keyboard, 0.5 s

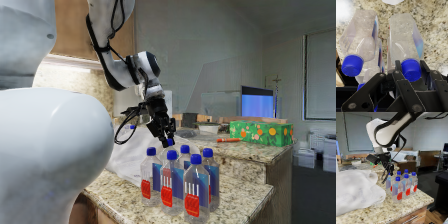R -2 145 662, 29 93 -23, 65 -1 76, 31. Camera 209, 0 5 100, 100 2 0

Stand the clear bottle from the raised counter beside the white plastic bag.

> f7 s1 x31
